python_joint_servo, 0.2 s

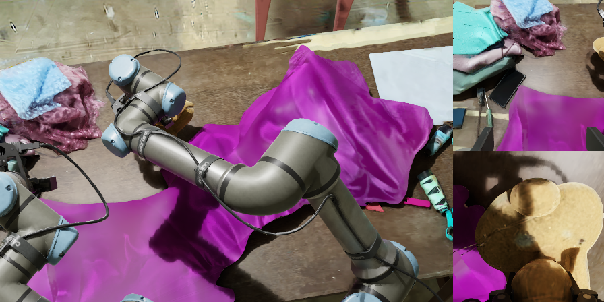R joints -48 -132 -63 -80 75 -70, 681 42 121, 10 -23 -97, 92 39 0, 46. L joints -46 -53 -109 -85 72 41, 372 365 445, 50 3 -87, -1 -100 -3, 87. Camera -308 68 1720, 47 -10 -88, -20 -98 0
right.servo_j([-0.834, -2.309, -1.104, -1.405, 1.311, -1.224])
right.gripper.move(0.046)
left.servo_j([-0.796, -0.924, -1.902, -1.490, 1.259, 0.724])
left.gripper.move(0.087)

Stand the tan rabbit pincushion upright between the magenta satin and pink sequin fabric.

right.servo_j([-0.777, -2.414, -1.000, -1.395, 1.301, -1.290])
right.gripper.move(0.006)
